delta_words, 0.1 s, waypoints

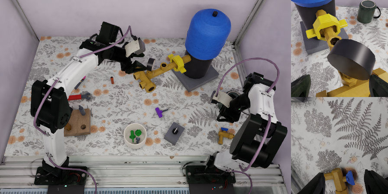R 355 834 391, -29 96 5, 47 10 88, 42. L 17 710 569, 85 51 14, 16 2 -99, 66. Camera 956, 3 87 49, 100 -4 0

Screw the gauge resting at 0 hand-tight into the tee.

R right 49 down 36 near 40 ccw 11 tipright 17 open 1 L right 1 up 36 near 15 ccw 24 tipright 2 close 22
